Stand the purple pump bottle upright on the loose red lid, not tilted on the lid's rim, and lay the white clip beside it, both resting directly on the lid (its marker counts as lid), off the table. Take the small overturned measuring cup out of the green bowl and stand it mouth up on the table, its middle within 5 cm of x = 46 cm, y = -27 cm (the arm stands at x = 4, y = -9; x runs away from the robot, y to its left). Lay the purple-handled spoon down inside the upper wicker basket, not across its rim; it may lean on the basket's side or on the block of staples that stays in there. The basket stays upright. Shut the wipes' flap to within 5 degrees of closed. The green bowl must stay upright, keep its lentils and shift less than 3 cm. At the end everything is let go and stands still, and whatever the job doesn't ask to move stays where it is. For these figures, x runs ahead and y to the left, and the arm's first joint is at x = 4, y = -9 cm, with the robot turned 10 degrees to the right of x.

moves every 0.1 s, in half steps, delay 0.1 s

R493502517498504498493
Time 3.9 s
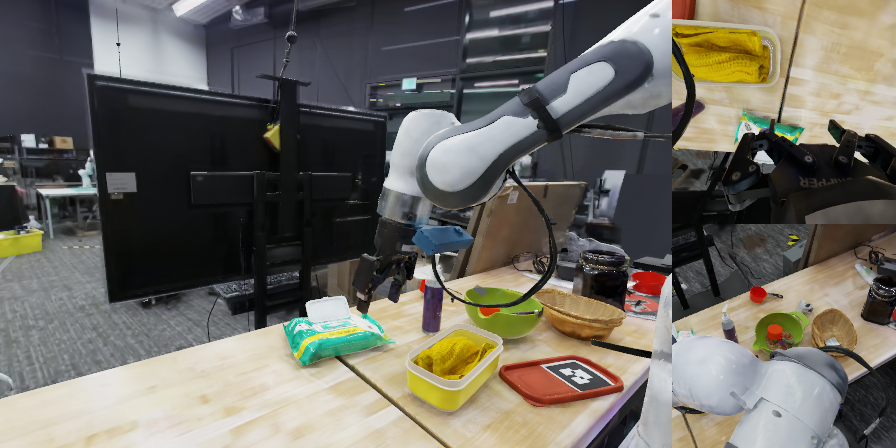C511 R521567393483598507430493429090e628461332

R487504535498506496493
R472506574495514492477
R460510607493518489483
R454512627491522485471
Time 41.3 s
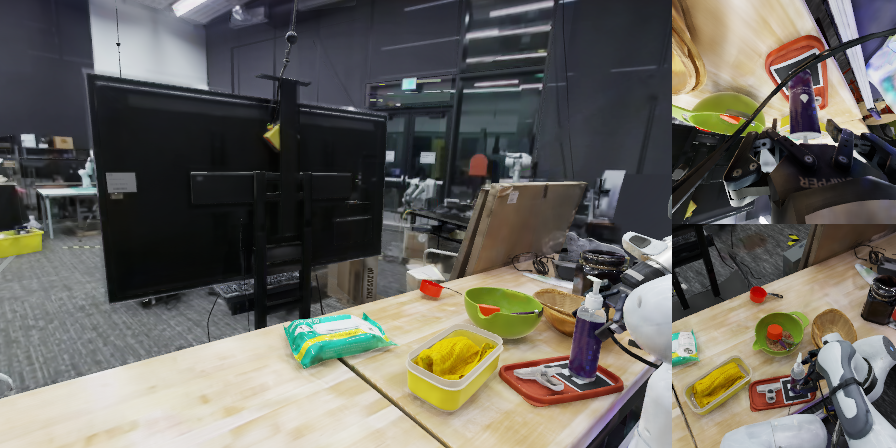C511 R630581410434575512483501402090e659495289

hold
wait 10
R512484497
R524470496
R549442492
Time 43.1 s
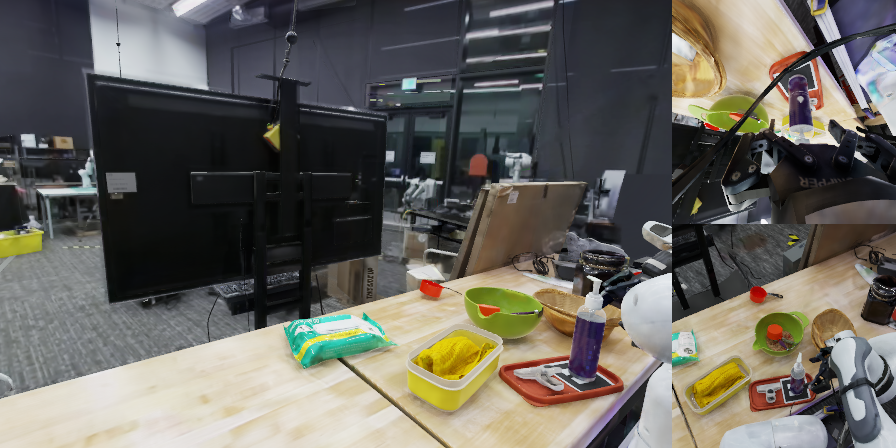C511 R643572409436576514480501402090e657495288

R577444566496508500500
R567464595492516495500
R559480615488524495500
R537490623483538491495
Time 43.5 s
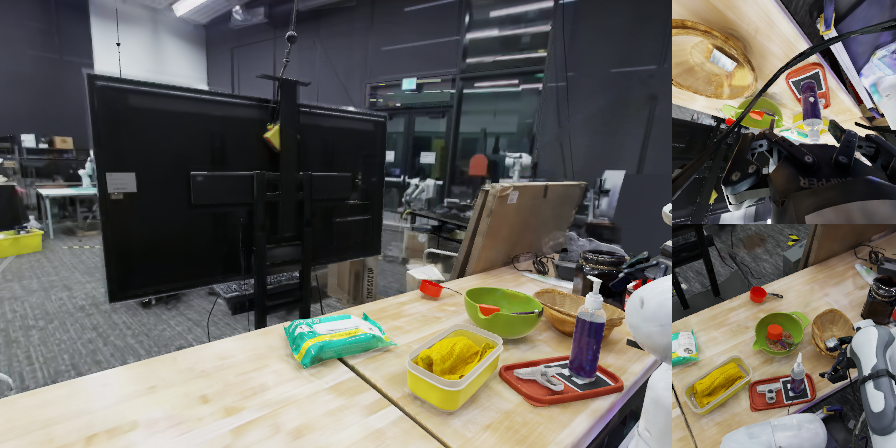C511 R654566420439577520473504404090e660492293

R515496621479550486495
R489498616475562484494
R469500612473570480500
R450504604469576480500
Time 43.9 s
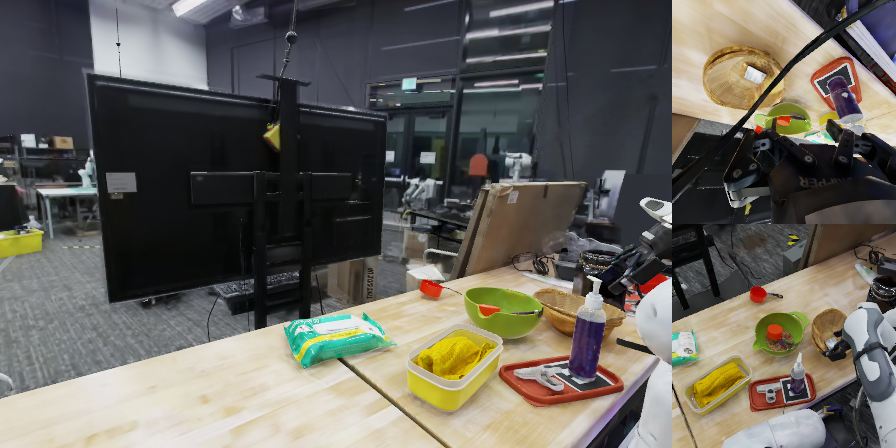C511 R656565437451582530448500415083e661483305

R438510602467578479500
R429518593465580481495
R427522589465582483495
R420524580465582487494
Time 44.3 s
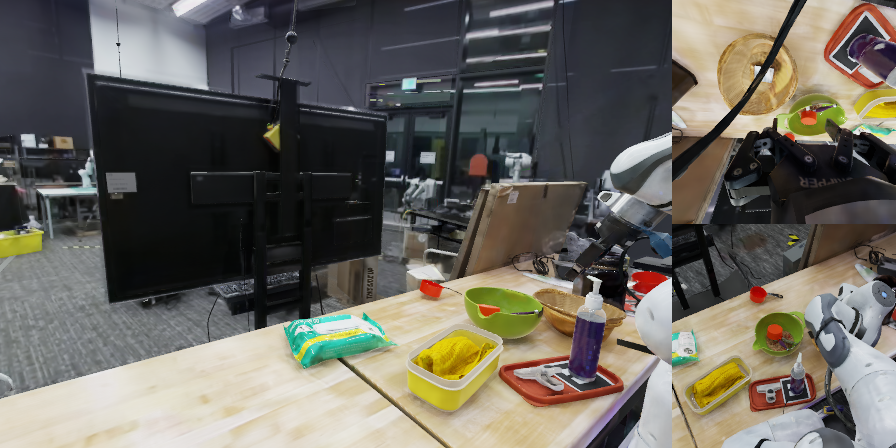C511 R646566451471590533419496441078e652471318

R414526576465582489500
R399526564467578491500
R387524558469576492500
R380522543474562494500
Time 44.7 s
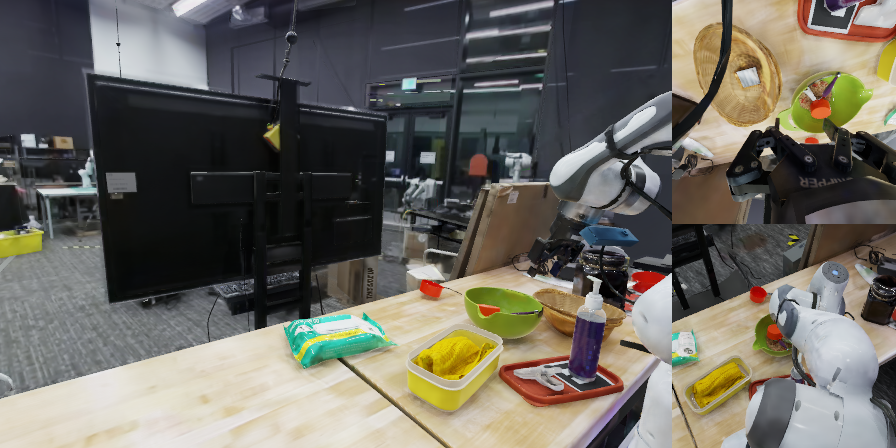C511 R632570460487596526403493476076e639463333

R379522529478552496500
R396518516484538499500
R411512507488530501500
R432504503492520501500
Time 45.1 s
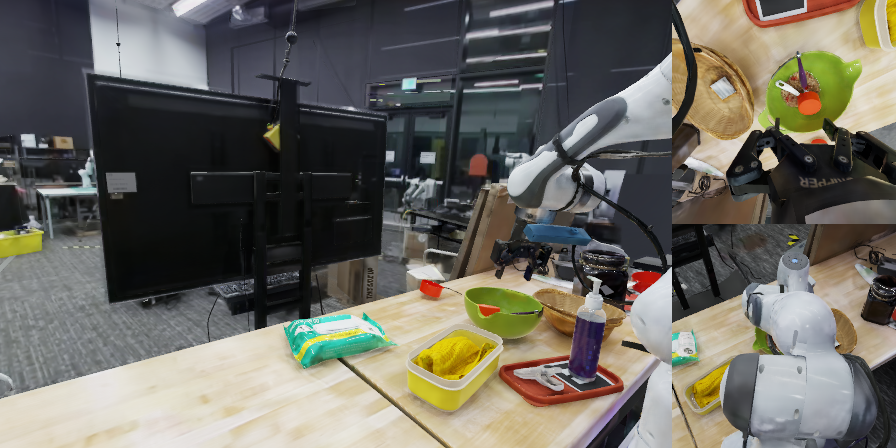C511 R617574462494598519400495497076e632461342

R444498502494516504500
R458494501496510504500
R466492501496508504500
R472492502498506502500
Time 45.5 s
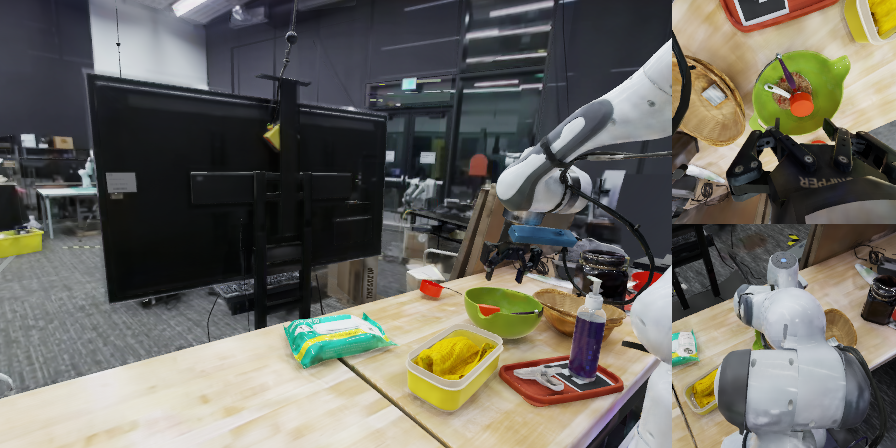C511 R613575462495598518400495501076e630460344

R472492502498506502500
R472492502
R474492502
R478492502
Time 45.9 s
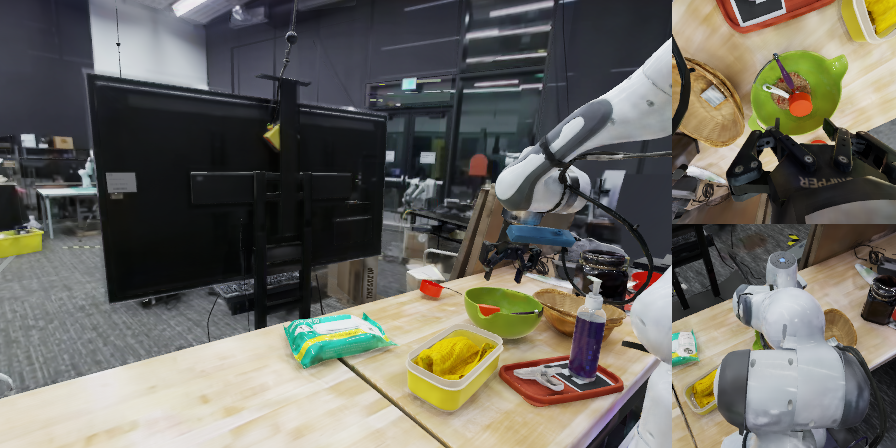C511 R612575462495598519400494503076e630460344

R484494501
R492498499
hold
hold
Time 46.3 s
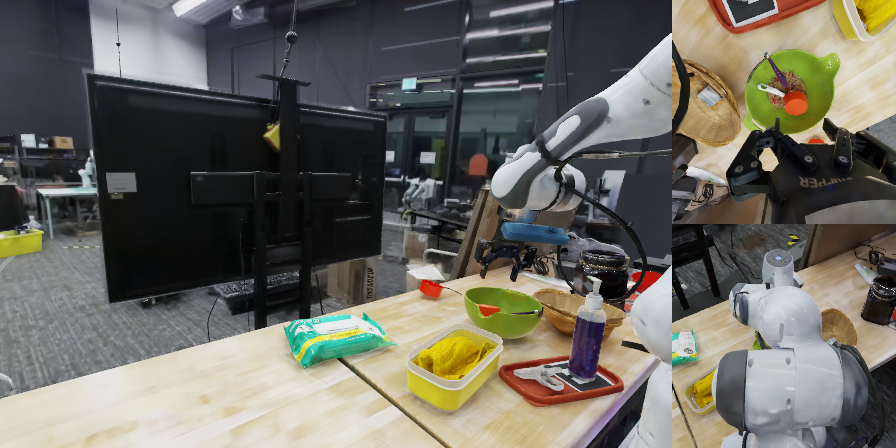C511 R610574462495598518400494504076e629460344

hold
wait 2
R500516502
R498534506
R495566512
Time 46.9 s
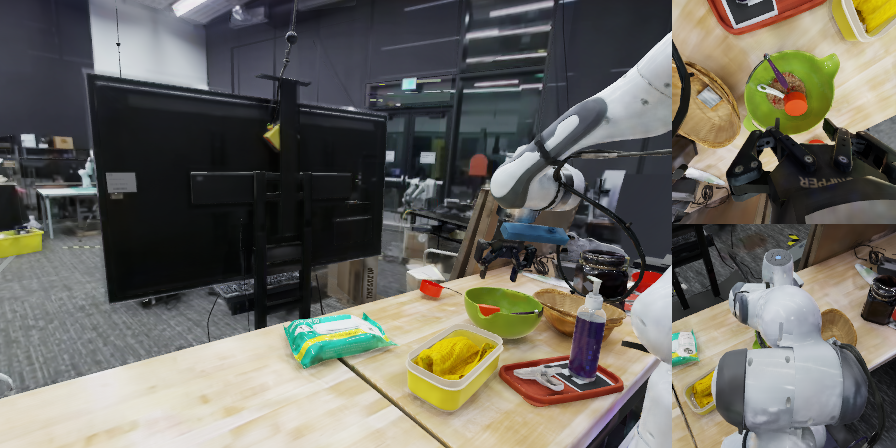C511 R609575462495598517400494504076e628460346

R494592520
R496600520
R498600520
R503582518504494498495
